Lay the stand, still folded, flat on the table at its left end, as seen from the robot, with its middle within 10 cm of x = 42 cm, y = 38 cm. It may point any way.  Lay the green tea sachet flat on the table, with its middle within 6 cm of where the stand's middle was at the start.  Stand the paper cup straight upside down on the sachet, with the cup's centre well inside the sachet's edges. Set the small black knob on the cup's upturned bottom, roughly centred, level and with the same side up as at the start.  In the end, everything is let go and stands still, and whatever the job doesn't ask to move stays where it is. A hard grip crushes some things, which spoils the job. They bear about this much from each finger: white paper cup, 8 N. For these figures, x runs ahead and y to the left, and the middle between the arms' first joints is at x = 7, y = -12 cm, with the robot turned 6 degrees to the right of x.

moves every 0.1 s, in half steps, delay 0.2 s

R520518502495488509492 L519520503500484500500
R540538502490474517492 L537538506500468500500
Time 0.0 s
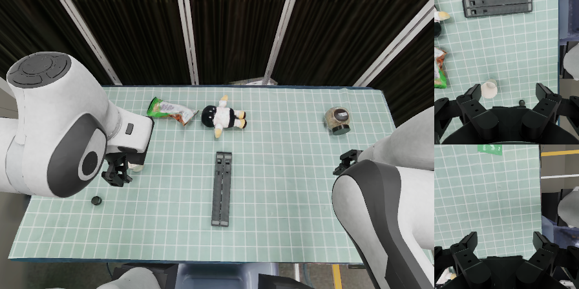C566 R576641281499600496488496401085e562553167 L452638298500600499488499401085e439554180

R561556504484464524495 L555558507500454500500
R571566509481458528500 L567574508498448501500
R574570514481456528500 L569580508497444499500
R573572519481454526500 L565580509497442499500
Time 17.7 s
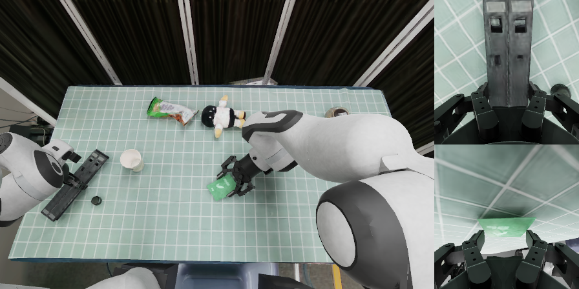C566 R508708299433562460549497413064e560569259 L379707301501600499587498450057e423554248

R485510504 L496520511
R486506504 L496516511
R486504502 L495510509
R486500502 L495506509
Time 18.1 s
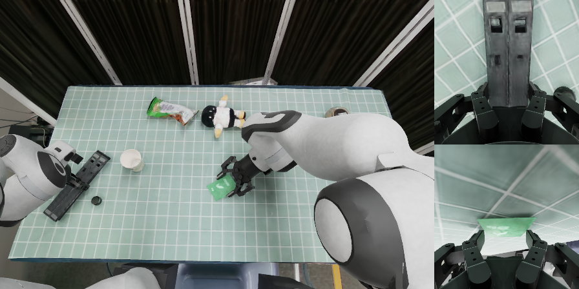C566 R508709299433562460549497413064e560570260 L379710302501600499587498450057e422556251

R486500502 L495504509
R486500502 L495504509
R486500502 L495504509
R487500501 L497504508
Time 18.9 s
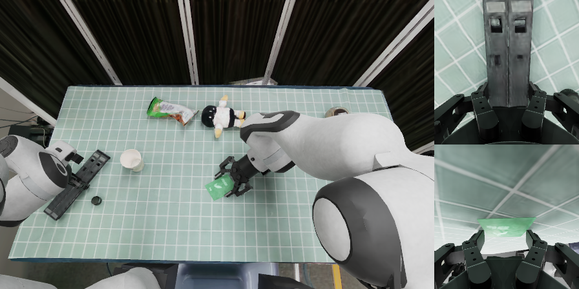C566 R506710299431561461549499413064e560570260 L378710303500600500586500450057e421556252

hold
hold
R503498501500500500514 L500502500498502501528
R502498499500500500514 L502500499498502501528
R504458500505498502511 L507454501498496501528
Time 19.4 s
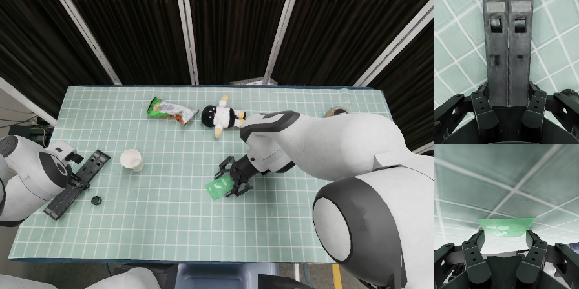C566 R506710299431561461549500413066e560570260 L378710303500600501586500449057e421556252

R506418499509496507500 L514406503497488499521
R513392499521494517500 L533362510499474498512
R520376491528492525500 L552332510499462498500
R521402482524494520500 L550362500499468498500
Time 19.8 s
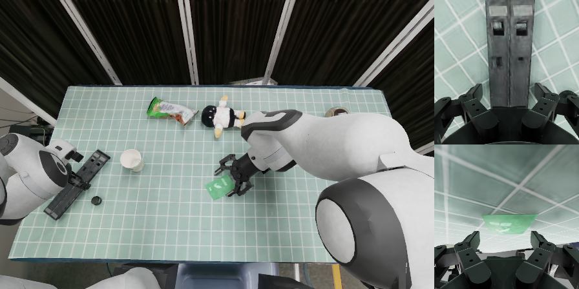C566 R506707301430561462549503413078e561569259 L378708304499600500587501452083e423555250

R522408475526492524500 L565392494497462499500
R520410472529490527500 L576424485497456497500
R515402474536490533500 L592454486495448498500
R514394477538490534500 L604468494495446498500
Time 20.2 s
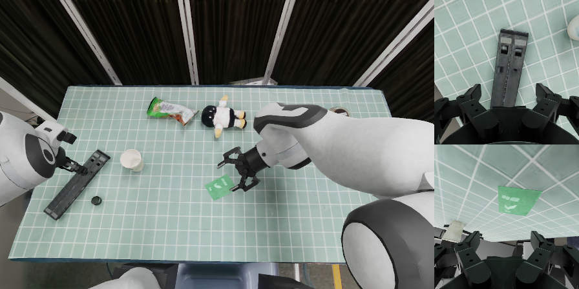C566 R509694303425557468551521417078e564562251 L384690310500600502594501467085e430549237

R509416476528492525500 L580478489496460500500
R504430474528492525500 L579480492494460501500
R498444475531490526500 L579482492494454501500
R496458476523492523500 L562480488496464500500
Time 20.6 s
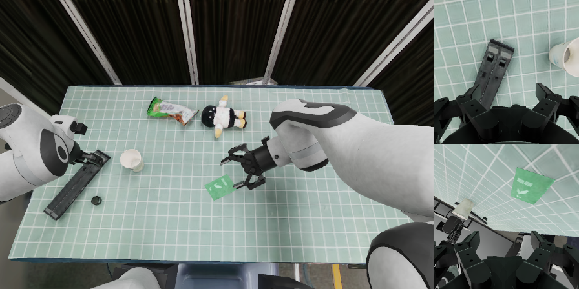C566 R511683303418551474550542424078e567557245 L396687313500600502599500489085e434548233

R497460477526492524500 L573480493496460500500
R498458479529492527500 L578480495496456500500
R496462480523492523500 L563480490496464500500
R496460480526492524500 L570480491496462500500
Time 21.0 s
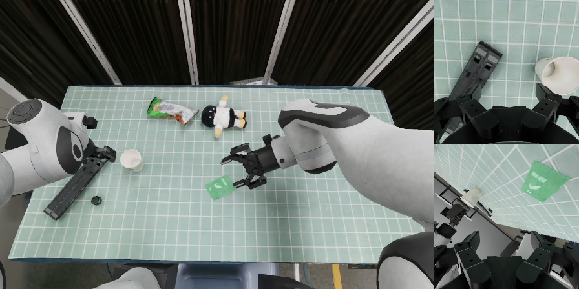C566 R510678302413544477547558434078e568556242 L406688316500600502600499508085e436547233

R496458480526492524500 L568480490496460500500
R494460481524492525500 L563480490496462500500
R496464480520494522500 L558486488496468500500
R497468482516494517500 L549492488496474500500
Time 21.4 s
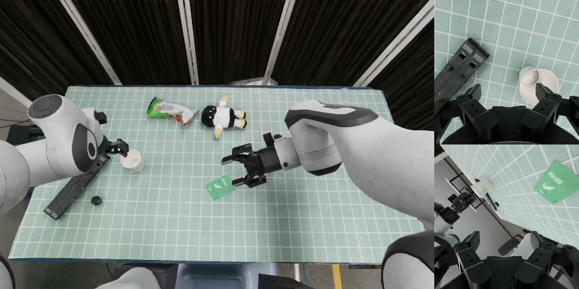C566 R510675302409537480542572444078e569556242 L415687319500600502597499526085e437547234

R495472483513496514500 L539496485496478500500
R495474483510496513500 L533498486496480502500
R495476483509496511500 L529500486496482502500
R497480482507496510500 L524502485496486502500
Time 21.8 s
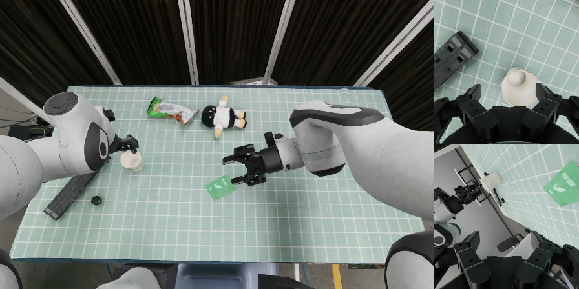C566 R510672302407532481537579452078e570556242 L422688320500600502593499536085e439547234

R497480484506498508500 L520502487496488502500
R497482484504498509500 L519502489498488501500
R496482485504498509500 L518502492498488501500
R497482482503498507500 L514500492498490501500
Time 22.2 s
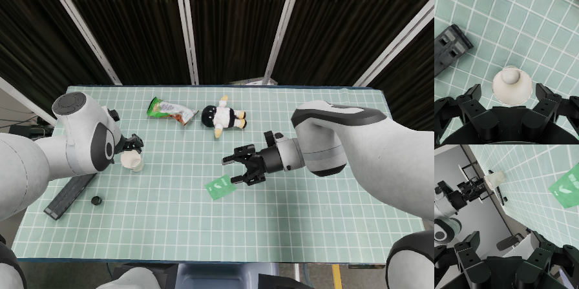C566 R510671302406530481535583456078e570556242 L426689320501600501591499541085e439548235

R497486484501498506500 L509496490498492501500
R497486484 L504494489498492501500
R497486484 L502492490498494501500
R497488484 L502492490499494503500
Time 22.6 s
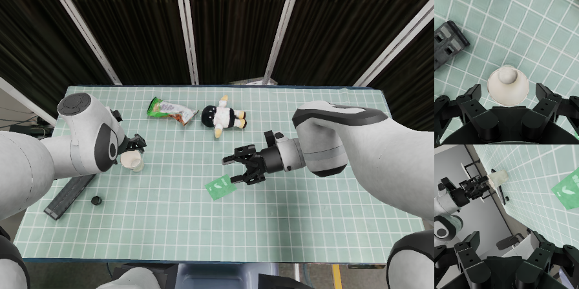C566 R509670302406528481534584458078e570556242 L428690320501600501590499543085e439548236

R498490486 L502492490
R500492489 L502492490
R499492494 L500492489
R501494497 L495492489
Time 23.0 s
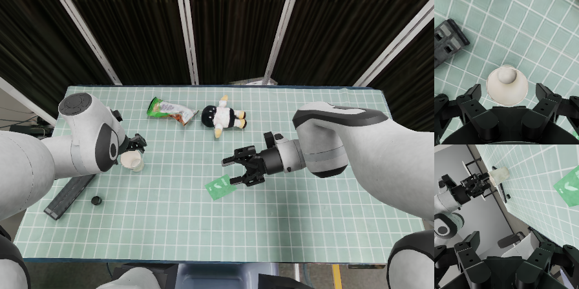C566 R509669300406526480532585458078e570556242 L428690320501600501589499545085e439548236

R502494499 L493492490
R502496499 L495492489
L499494492
L499496494
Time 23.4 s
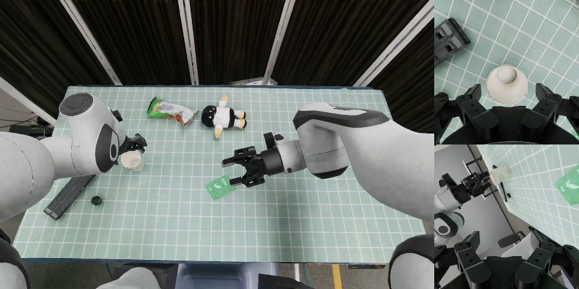C566 R509669300406526480532585458078e570555241 L428689320500600501589500546085e440548235

hold
hold
hold
hold
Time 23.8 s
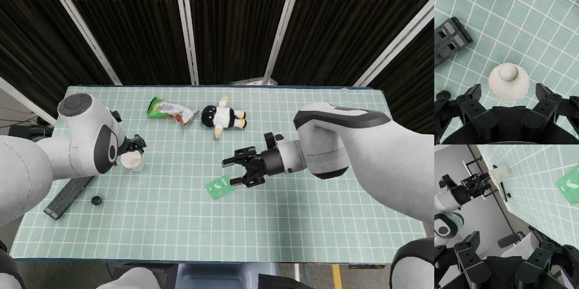C566 R509668299406526480532585458078e570555241 L428689319499600500589500546085e440547234

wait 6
L502520504
L502536504
L502546504
L501548506
L499546509
L500540511
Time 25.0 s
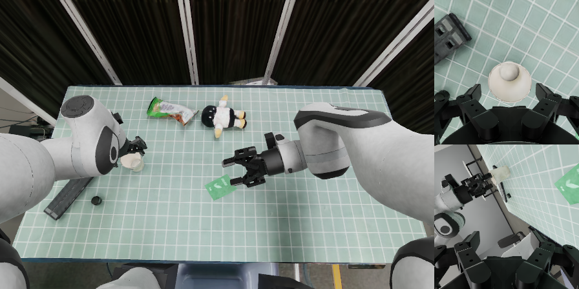C566 R509668300406526480532585458078e570555241 L428691318500600499589501545085e439548236

L500534511
L498530512
L499528513
L499528513
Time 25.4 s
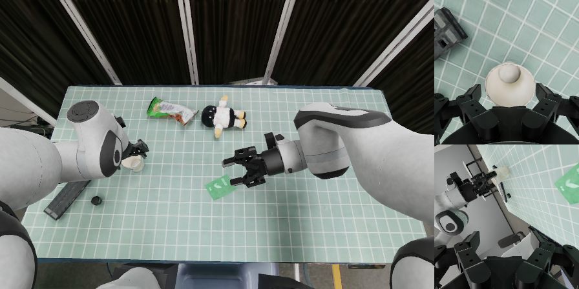C566 R509668300406526480532585458078e570555241 L428696317500600498589501545085e439549241

L499522513
L499518513
L499512513
L499508513
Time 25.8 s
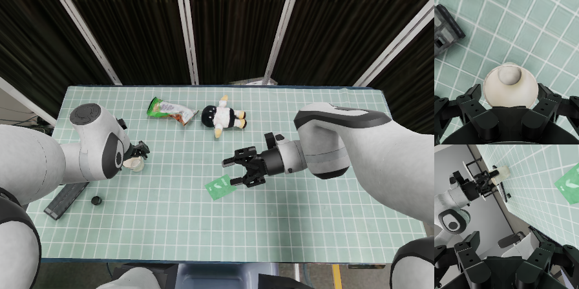C566 R509668300406526480532585458078e570555241 L428699317500600498589501545085e438550243

L499506513
L500506515
L498506512
L499506509
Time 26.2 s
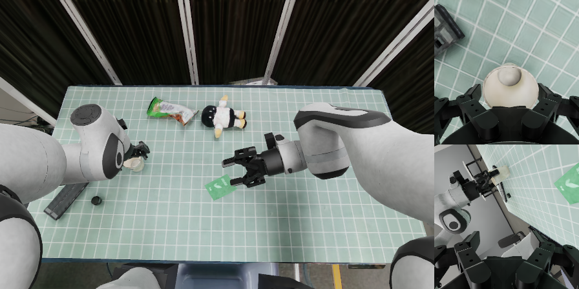C566 R509668299406526480532585457078e570555241 L428699318500600499589501545085e438550244

L498504505
L500502504
hold
hold
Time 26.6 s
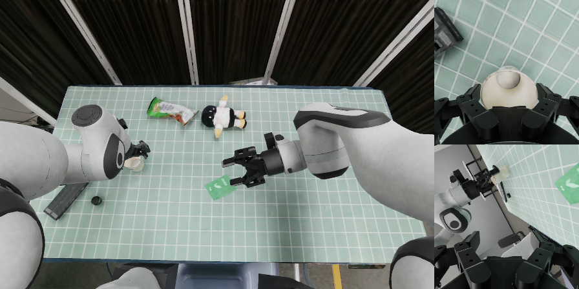C566 R509668299406526480532585458078e570555241 L428700319500600500589500546085e438551245

hold
hold
hold
L499498498499500498478
L499498498499500498478
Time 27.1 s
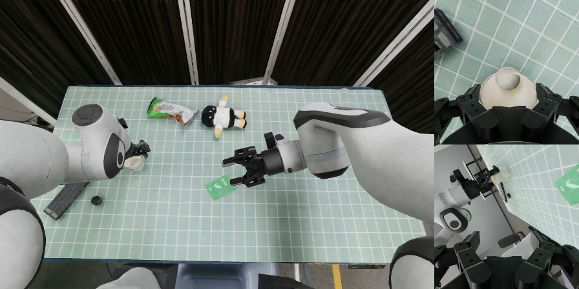C566 R509668300406526480532585458078e570555241 L428700319500600500589500546085e438551246

L499498498499500498482
L499498498499500498491
hold
hold
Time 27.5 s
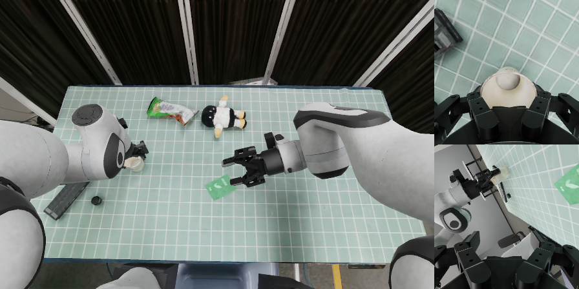C566 R509668300406526480532585458078e570555241 L428700319500600500589500546063e438551245

L501474497
L503450497
L508414494
L517382493
L518400490
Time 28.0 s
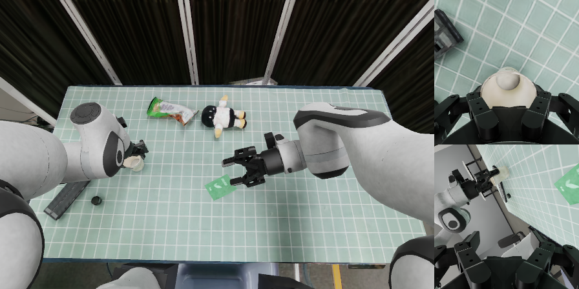C566 R509668300406526480532585458078e570555241 L428698320500600500589500546063e438550243

L517428488
L513464486
L513490484
L510500483
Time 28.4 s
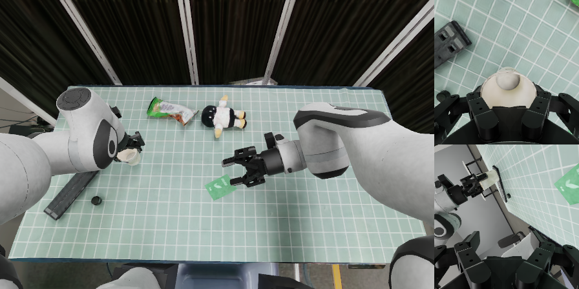C566 R509668300406526480532585458078e570555241 L429685321500600501589500546063e440547233

L511502484
L510498487
L506496493
L503494497
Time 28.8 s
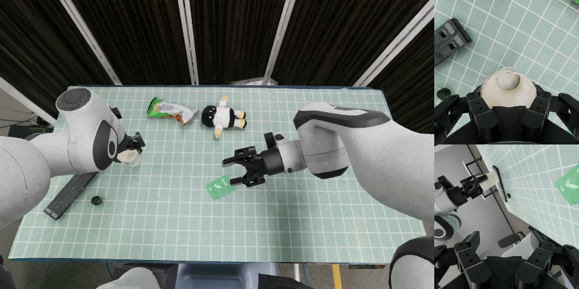C566 R509668300406526480532585458078e570555241 L430685319500600500589500546063e440547231

L500494500
L500496500
hold
hold
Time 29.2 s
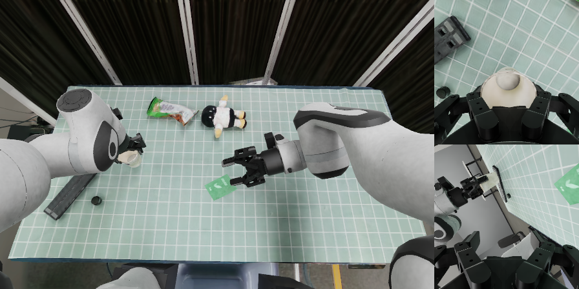C566 R509668300406526480532585458078e570555241 L430685319500600500589500546063e441547231

hold
hold
R496496500506498504500 L514486496487498490500
R493492499510498509500 L527470493474496481500
R491488499514496512500 L540456496463494475500
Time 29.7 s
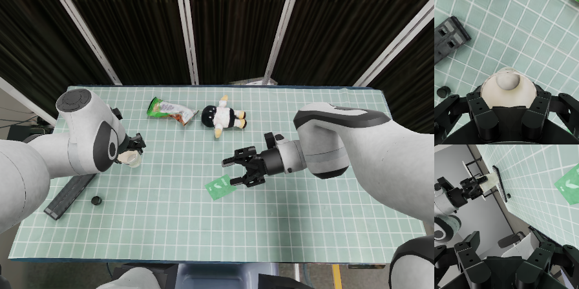C566 R509668300406526480532585458078e570555241 L430685318501600499589500546063e441546230

R488486498515496515500 L544446505460494472500
R487482499517496519500 L545448509459492470500
R485480500518496521500 L545456509456492469500
R485480500518498521500 L547468508454492470500
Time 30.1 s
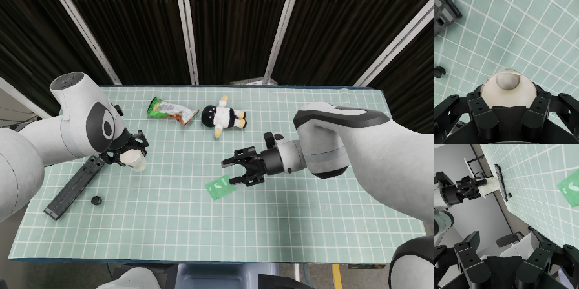C566 R509668299405525480531587463078e570555241 L437678314514597482587497549063e441547230

R486480502518498521500 L549478507454492470500
R486478502518498521500 L554484509452492469500
R486478502518498523500 L558488508452490469500
R484478503518498523500 L560492509452490470500
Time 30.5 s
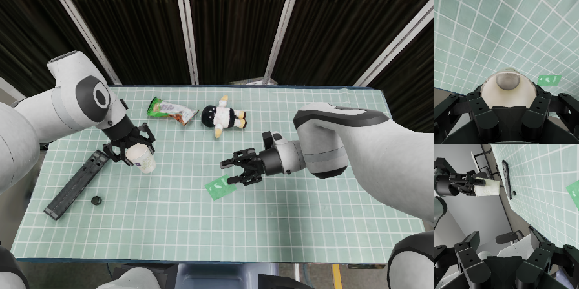C566 R507666299405522479527591469078e570556242 L445670312528589465585494552063e440547235

R485478504518498523500 L560494509451490471500
R485478504518498523500 L562496508450490474500
R485476504518498523500 L564496507450490474500
R486476504517498523500 L566496506450490474500
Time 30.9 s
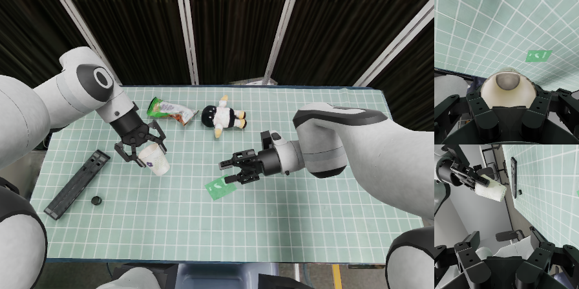C566 R506664298404516478521595478078e570556243 L458665309547570446581490557063e438551247

R486476504517498523500 L568496506448490475500
R487476506517500523500 L567496504448492475500
R487476506517500523500 L565496505448492475500
R489478505516500522500 L560498507451492477500
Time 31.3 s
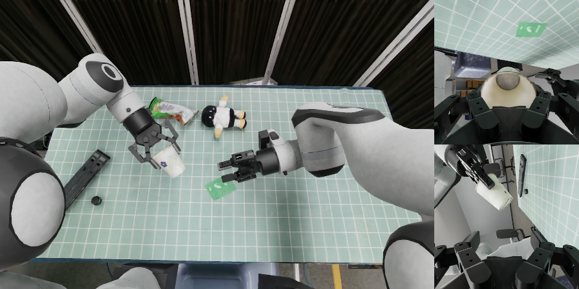C566 R504662298404512476515598486078e571557244 L470662307559547434577490563063e437557257

R489478505515500520500 L551502508455494480500
R491480504514500518500 L541504509461496484500
R493482505511502515500 L522508510473498492500
R493482505509502516500 L514510512476498495500
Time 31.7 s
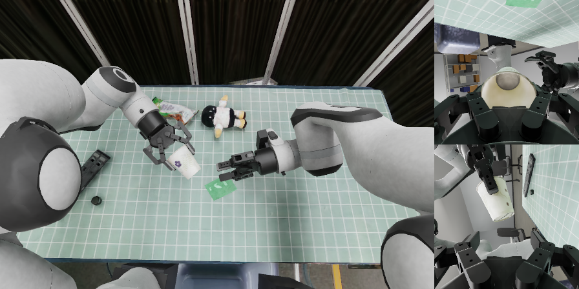C566 R503661298403508475510599492078e571558246 L481658305567523429574492567063e436562266

R494482507506502515500 L512508512480498498500
R494482507506502515500 L511506510480498498500
R494484507506502515500 L511508510480498498500
R495484504506502515500 L510512509480498498500
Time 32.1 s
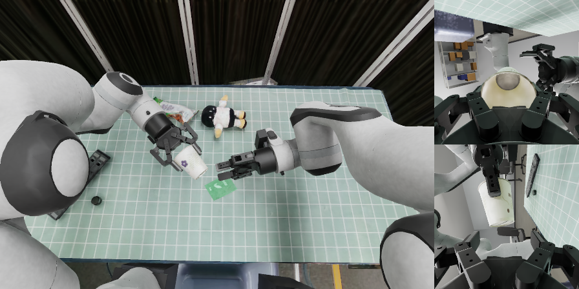C566 R502660298403506475507600496078e571558246 L486657305569511428573494568063e436566270

R495484504506502515500 L508514509480498500500
R495484504506502515500 L508514509480498500500
R496484506506502513500 L505514511483500501500
R496486506505504511500 L498514512486500502500
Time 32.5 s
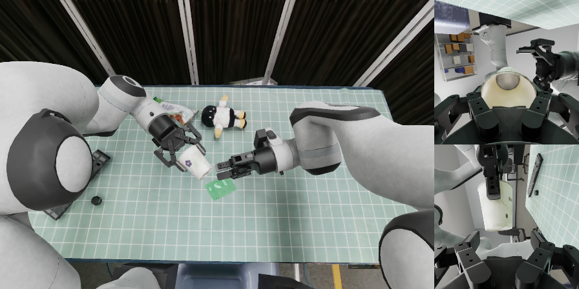C566 R502660298404504474505600498078e571559247 L489656304570504429572495570063e436567272

R498486505505504511500 L495516513489500505500
R498486505504504509500 L492518512492500506500
R498486505502504510500 L490516513492500506500
R497488503501502508500 L490516513492502506500
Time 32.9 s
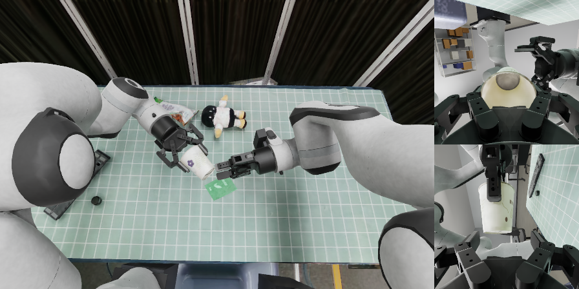C566 R502659298404504474504600499078e571559247 L490656304570500429571496570063e436569273

R499494503501502506500 L490516511493502505500
L491514508
L493510503
L493504499
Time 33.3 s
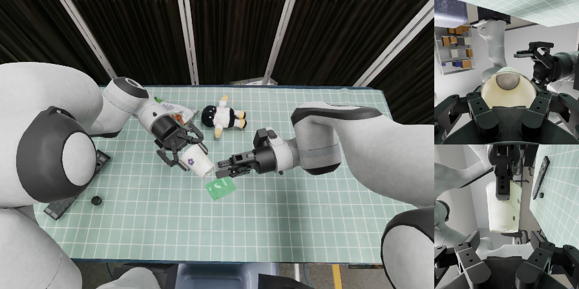C566 R501658299403500475500600500078e572559247 L490657305570500429571499570063e436570274

L496500495
L498498494
L498496496
L500496496
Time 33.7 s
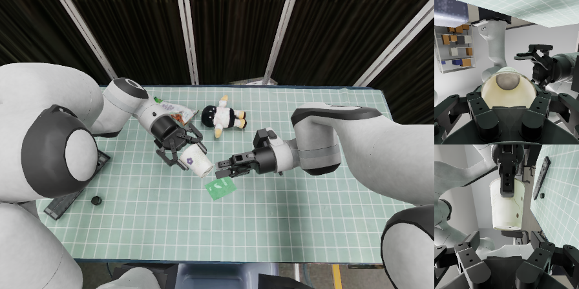C566 R501658299403499475499600500078e572559248 L489658306570499429571500570063e435571276

L500498496
L498498496
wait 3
L501498497
L501498497
L501498497
L502500495
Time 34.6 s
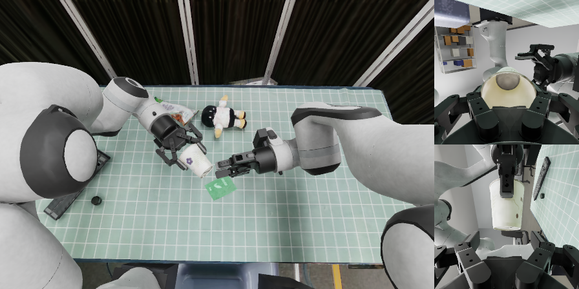C566 R501658299403499475499600500078e572559248 L489658306569500428572500569063e435571275

L502500495
hold
hold
hold
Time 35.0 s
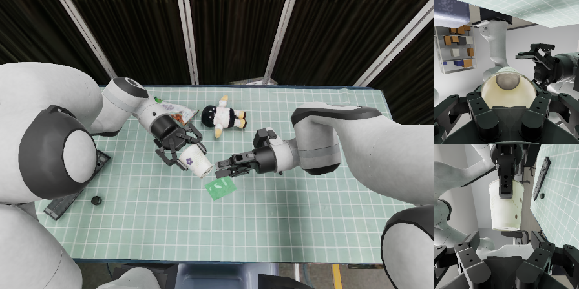C566 R501658299403499475499600500078e572559248 L489658305569500428572500569063e435571275

hold
R477502492
R458504490
R453504487 L501502502
R451508486 L501502502
R456510489 L501502502
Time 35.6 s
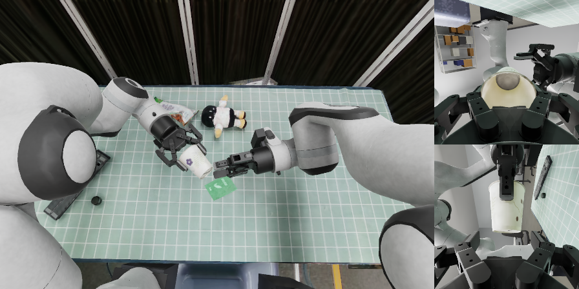C566 R499657298403499475499600500078e572559248 L489658305569500428572500569063e435571275

R463512490 L501502502
R473512492 L501502502
R477510492 L501502502
R480510493 L501502502
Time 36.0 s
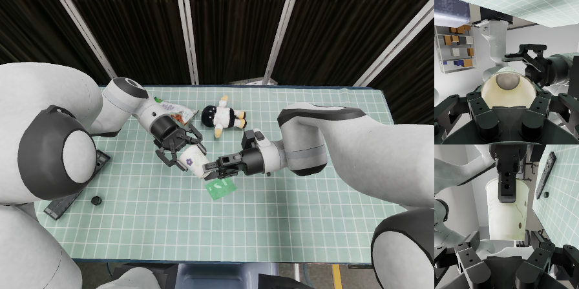C566 R492657297404498474499600500078e569559248 L489658305569500428572500569063e435571275

R480510493
R480510493
R479510492
R482510493
